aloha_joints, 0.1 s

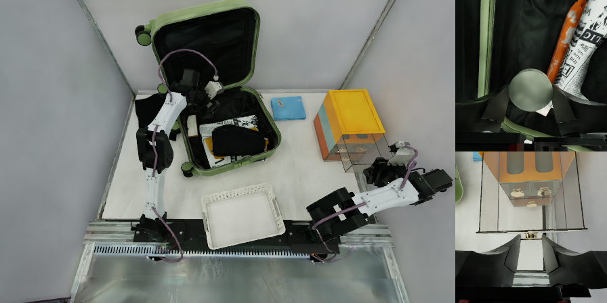R joints -72 68 59 -55 -53 -58, 191 -496 193, 84 2 -54, 1 -100 -2, 39. L joints -14 131 127 -50 19 42, 534 133 142, 44 -46 -77, -84 -52 -17, 76. Camera -161 2 956, 49 3 -87, 1 -100 -3
[-0.250, 2.290, 2.208, -0.881, 0.337, 0.726, 0.90, -1.257, 1.182, 1.029, -0.959, -0.929, -1.006, 0.46]

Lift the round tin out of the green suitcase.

[-0.322, 2.158, 2.132, -0.901, 0.266, 0.689, 0.42, -1.257, 1.182, 1.029, -0.959, -0.929, -1.006, 0.00]
